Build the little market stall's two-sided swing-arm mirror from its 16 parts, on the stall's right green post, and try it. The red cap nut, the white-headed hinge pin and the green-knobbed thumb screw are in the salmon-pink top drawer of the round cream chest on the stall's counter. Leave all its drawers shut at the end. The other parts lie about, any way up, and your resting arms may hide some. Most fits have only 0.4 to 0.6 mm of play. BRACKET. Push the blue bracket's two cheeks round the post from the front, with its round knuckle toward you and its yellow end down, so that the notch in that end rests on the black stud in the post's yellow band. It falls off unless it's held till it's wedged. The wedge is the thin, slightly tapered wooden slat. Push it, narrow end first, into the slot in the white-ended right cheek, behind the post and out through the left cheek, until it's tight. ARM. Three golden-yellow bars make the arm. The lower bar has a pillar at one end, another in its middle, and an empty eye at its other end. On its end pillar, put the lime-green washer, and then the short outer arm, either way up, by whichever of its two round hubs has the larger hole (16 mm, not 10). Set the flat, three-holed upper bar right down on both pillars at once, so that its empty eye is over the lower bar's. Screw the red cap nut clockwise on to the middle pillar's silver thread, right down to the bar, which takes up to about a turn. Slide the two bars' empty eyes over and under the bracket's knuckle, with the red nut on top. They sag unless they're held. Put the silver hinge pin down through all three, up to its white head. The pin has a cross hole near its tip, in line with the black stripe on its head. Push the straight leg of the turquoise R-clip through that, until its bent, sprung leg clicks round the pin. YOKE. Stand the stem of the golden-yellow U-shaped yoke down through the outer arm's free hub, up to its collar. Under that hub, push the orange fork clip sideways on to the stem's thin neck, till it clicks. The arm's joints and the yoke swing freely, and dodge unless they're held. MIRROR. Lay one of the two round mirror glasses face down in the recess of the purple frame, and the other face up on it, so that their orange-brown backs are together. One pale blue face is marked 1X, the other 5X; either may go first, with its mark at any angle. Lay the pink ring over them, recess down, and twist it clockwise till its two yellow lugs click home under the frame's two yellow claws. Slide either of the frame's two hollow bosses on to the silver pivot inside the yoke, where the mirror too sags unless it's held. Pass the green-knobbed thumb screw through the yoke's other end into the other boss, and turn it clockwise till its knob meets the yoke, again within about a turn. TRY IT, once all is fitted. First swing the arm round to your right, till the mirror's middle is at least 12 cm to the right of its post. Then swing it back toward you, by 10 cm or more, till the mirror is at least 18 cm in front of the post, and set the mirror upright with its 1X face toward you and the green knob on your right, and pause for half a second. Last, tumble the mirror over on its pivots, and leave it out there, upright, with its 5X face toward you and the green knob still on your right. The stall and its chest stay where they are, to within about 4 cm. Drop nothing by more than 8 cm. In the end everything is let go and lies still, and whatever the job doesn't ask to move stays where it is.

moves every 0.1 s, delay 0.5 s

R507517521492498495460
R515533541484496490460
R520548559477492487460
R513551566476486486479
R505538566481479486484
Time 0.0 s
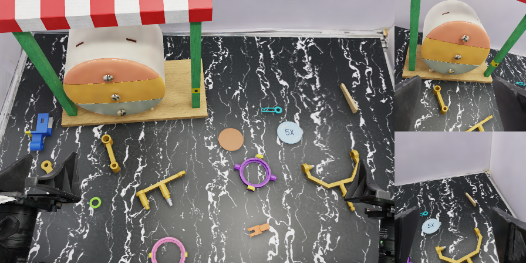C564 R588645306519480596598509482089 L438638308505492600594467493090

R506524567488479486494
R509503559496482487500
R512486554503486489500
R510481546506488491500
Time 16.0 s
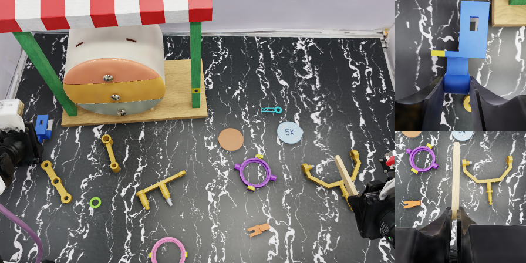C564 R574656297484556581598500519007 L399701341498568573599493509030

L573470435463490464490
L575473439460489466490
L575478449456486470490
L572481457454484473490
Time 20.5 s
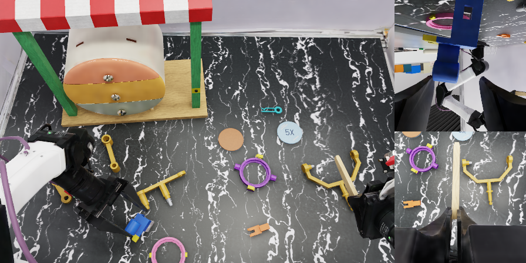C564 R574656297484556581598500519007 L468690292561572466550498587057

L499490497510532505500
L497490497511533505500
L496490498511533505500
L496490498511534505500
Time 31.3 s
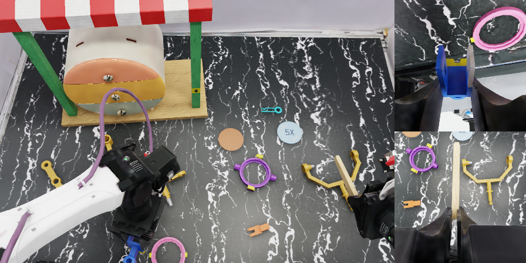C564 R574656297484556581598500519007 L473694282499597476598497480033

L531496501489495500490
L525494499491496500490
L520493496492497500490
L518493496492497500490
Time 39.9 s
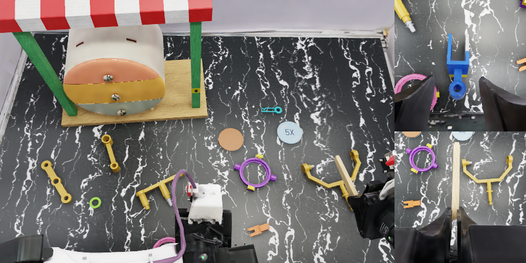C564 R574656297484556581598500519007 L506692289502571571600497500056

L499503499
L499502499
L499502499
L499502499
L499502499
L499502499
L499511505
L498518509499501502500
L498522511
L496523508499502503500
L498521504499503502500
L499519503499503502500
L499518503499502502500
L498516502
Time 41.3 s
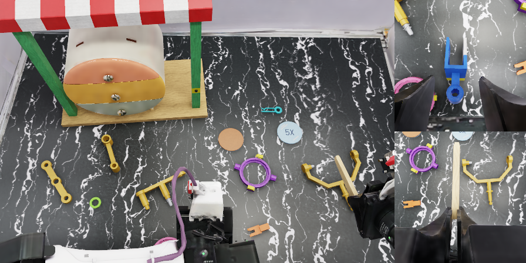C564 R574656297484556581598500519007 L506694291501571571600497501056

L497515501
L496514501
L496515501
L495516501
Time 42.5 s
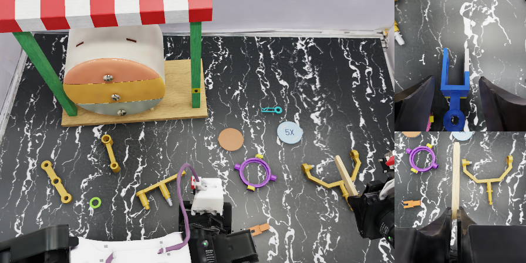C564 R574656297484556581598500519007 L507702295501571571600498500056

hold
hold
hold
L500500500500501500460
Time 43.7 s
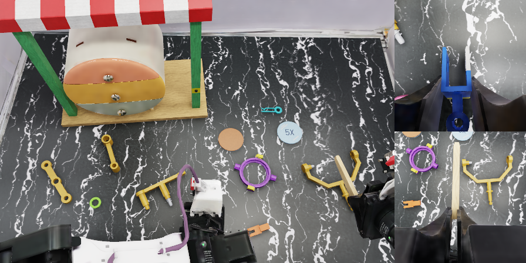C564 R574656297484556581598500519007 L506704294501571570600500498033

hold
L499488500
L499477499
L500466500
L502455501
L507458502501500496490
L507468502502500496490
L504480502
L504486502
L506486502
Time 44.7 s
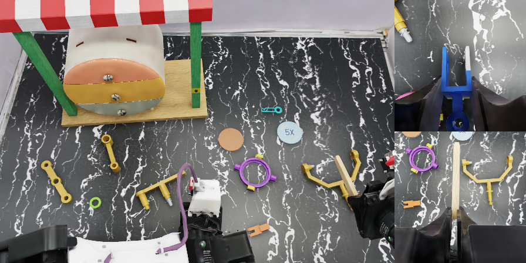C564 R574656297484556581598500519007 L504701294499572569600504498033

L507486502501500497490
L507487503501500497490
L506489502501500497490
L503493501
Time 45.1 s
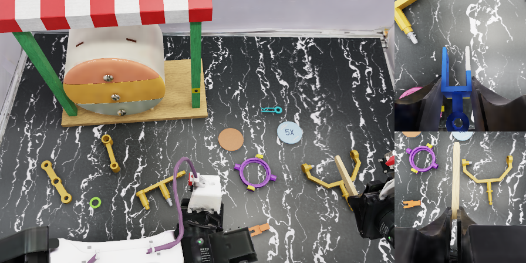C564 R574656297484556581598500519007 L504696294500572569600502498033

L500497501
hold
hold
hold
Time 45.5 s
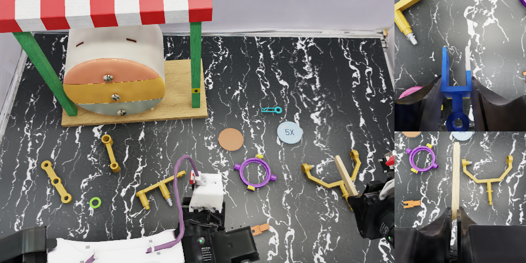C564 R574656297484556581598500519007 L506694294501572570600500498033

hold
R487505522507488495494 L498492526507498500490
R473511544515475489494 L495484552513498500490
R462515565523465484494 L494476576519497500490
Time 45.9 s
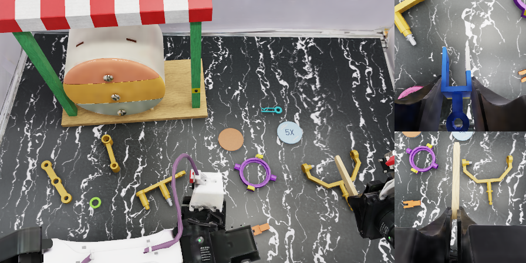C564 R574656297484556581598500519007 L506693294502572570600500498033

R457511577529460481494 L496470587523497500490
R456501583536459481494 L498470587525498501490
R453493585542457482494 L501471585525499501490
R450489583547457482494 L503472586526500501490
R448487581551457482494 L503474588525499502490
R449484578554459483494 L504479584524500502490
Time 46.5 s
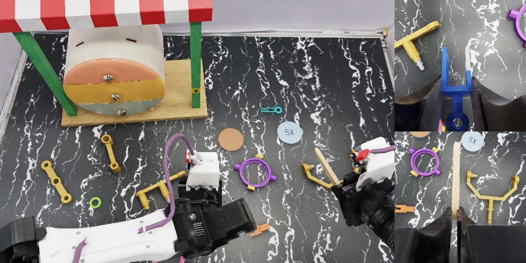C564 R567665309470554579590488542007 L503688312498564577600500503033

R451481576556460484494 L505479581522500502490
R452476572559462485494 L509478564518501499490
R452473570560463486494 L513479549514502497490
R454465566561466488494 L515484531510503496490
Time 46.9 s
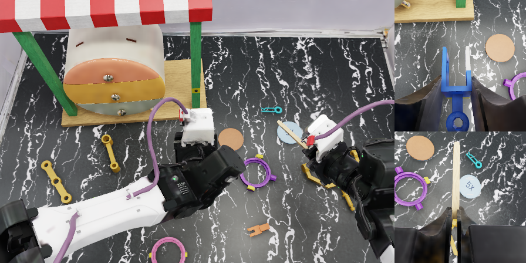C564 R557674334449542575564461566007 L501679337496546589600498506033

R456463560559468489494 L515492521506504496490
R461468549553472491494 L514498514504504497490
R465475540548475491494 L512502510502504497490
R469483533541478492494 L512502508502503496490
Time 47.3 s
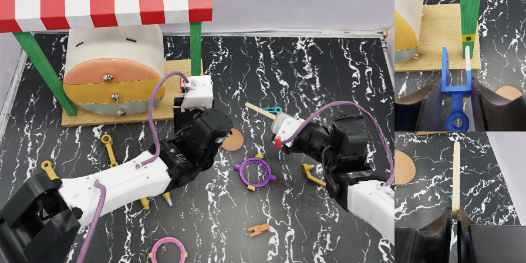C564 R546684356429527565532430564007 L499676358491532594600502509033

R472489528536480493494 L512502507502503496490
R479491516526485495494 L512502507502503496490
R486492505517490497494 L511502507502503496490
R492493496509494498494 L510502506502502496490
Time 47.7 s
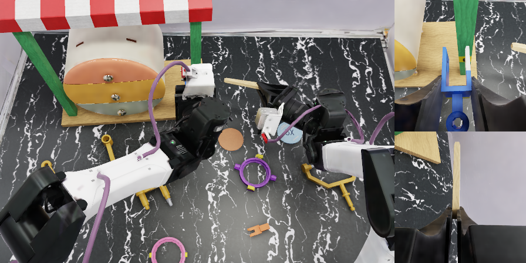C564 R537680376415508552510405530007 L500673361492529595600502508033

R494492496506496499494 L507500504502501497490
R495494498504497499494 L504497503502501498490
R496495498503498500494 L502496501
R496495499 L501497500
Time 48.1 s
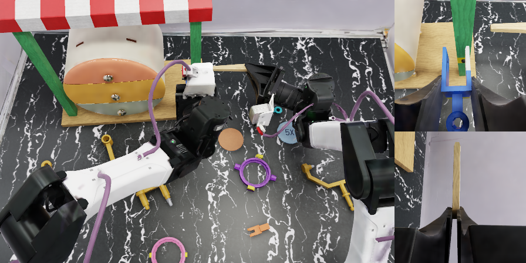C564 R531680385409501541501400505007 L501674362494529595600501506033

R497496500
R497498500
R498499500
hold
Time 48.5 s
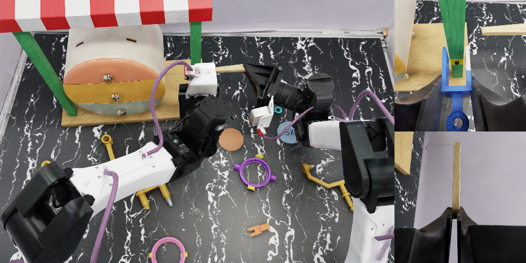C564 R531679384408501539500400501007 L503674363496528596600498505033

hold
hold
hold
L498501500
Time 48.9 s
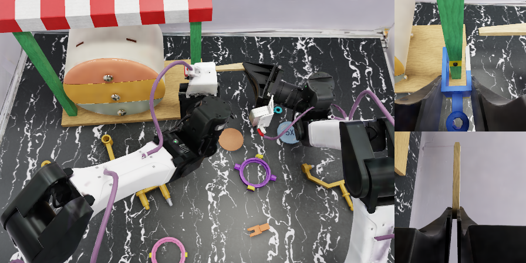C564 R530678384407500538500400499007 L503674363496528596600498505033

L496502500
L496502500
L496502500
L497502500
L497502500
L498502499
L498502499
L499502498
L499502498
L499502498
L499501499
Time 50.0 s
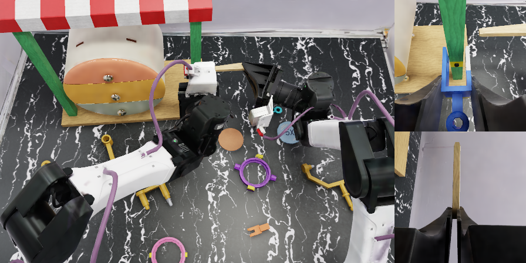C564 R530678384407500538500400499007 L502674363496527596600498505033

hold
hold
hold
hold
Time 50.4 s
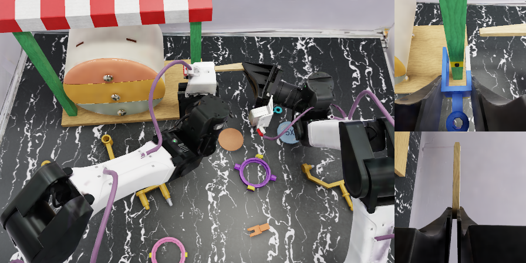C564 R530678384407500538500400499007 L502674363496528596600499505033

hold
hold
hold
hold
L500498501
L500498502
L500498502
L500498502
L500498502
L501498501
L501498501
L501498501
L501498501
L501498501
L501498501
L501498501
L501498501
L501498501
L501498501
L501498501
L501498501
L501498501
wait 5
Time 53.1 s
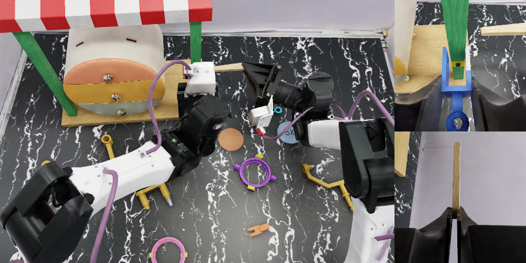C564 R530678384407500538500400499007 L502674364496528596600498505033

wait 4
L500502501
L499502502
L499503504
L499503505
L500503504
L501504503
L501506502
L500507501
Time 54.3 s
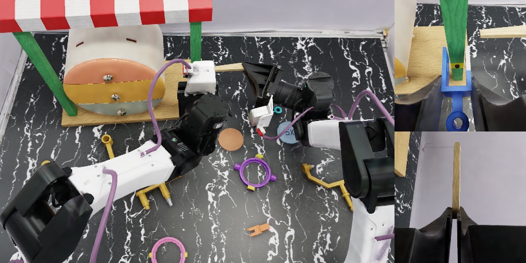C564 R530678384407500538500400499007 L502673364496527596600498505033

L500508501
L500508501
L500508501
L500507501
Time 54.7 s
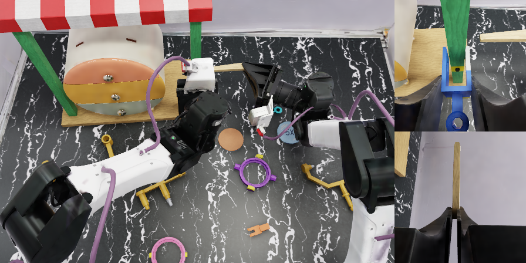C564 R530678384407500538500400499007 L502672365496527596600497505033

L500507501
L500504500
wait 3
L500500503
L499500506
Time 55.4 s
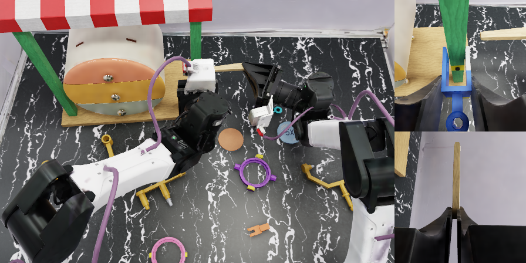C564 R530678384407500538500400499007 L502674365496528596600499505033

L499500506
L499499509
L499498510
L499498511
L499497511500499499490
L498497511
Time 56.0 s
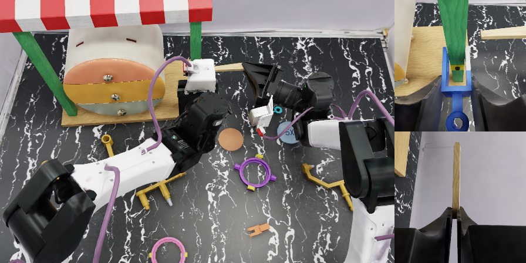C564 R530678384407500538500400499007 L502675366496528596600499504033

L499497510
L498497511
L498496512
L498496512
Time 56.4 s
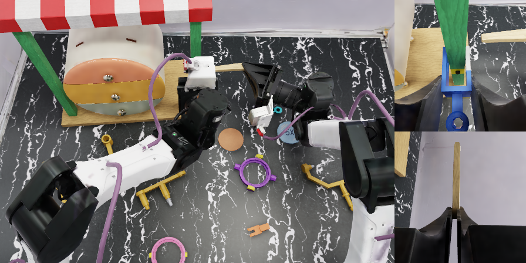C564 R530678384407500538500400499007 L502675368496528596600500504033

L498496512
L498496513
L500500500500500500490
hold
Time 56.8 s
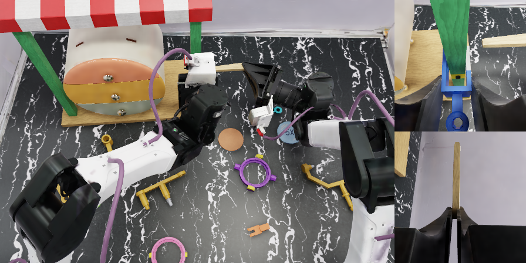C564 R530678384407500538500400499007 L502675370495529596600500505033

hold
hold
L499500503
L499499506
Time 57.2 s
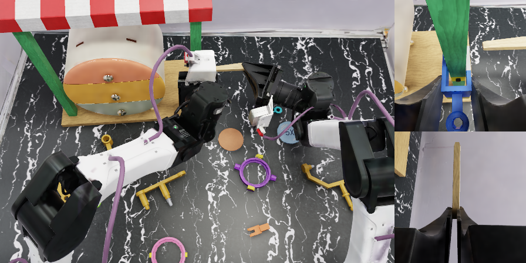C564 R530678384407500538500400499007 L502675371495530595600501505033

L499499508
L498498510
L498497513
L498497514501500500490
L497496517
L500500500500500500490
L500500500
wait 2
L500500503
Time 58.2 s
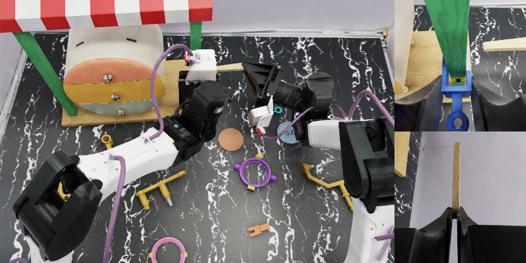C564 R530678384407500538500400499007 L502675371494530595600501506033

L500500506
L500499507
L499498510
L499497512501501500490
L499497513
L498497516
L500500500500500500490
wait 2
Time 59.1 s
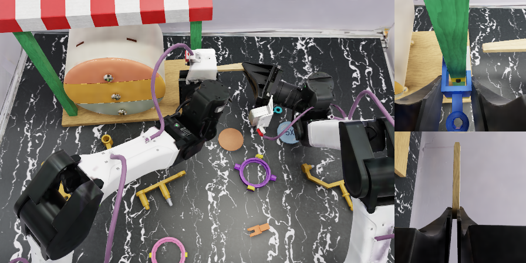C564 R530678384407500538500400500007 L502675371494530595600501506033

hold
L502500498500501499490
L503499497501501498490
L503498496502500498490
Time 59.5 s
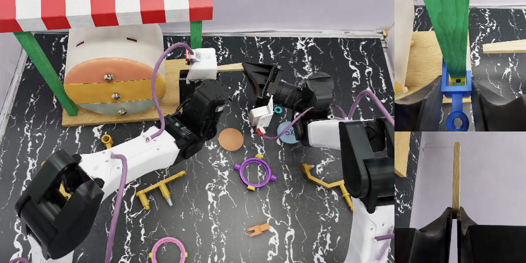C564 R530678384407500538500400500007 L502675372494530595600501506033

L503497496502500497490
L503497496502500497490
L503497496502500497490
L503497496502500497490
L503497496501500497490
L503497496
L503497496
L502497497
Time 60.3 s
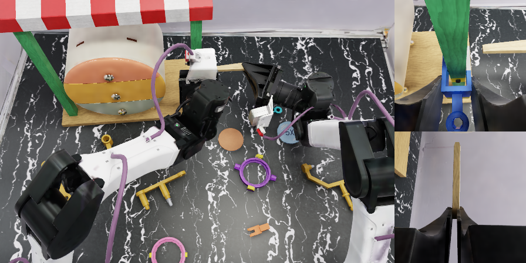C564 R530678384407500538500400500007 L502675372494529595600500506033

L501497497
L501497497
L501497497
L501497498
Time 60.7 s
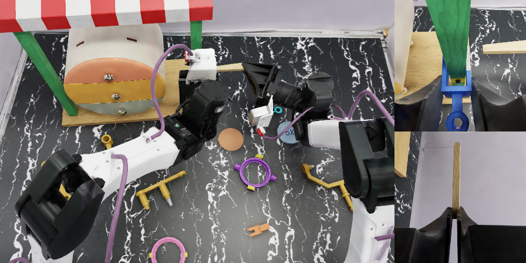C564 R530678384407500538500400500007 L502675372494529596600500506033

L501497498
L500497498
L500497498
L500498499500500501490
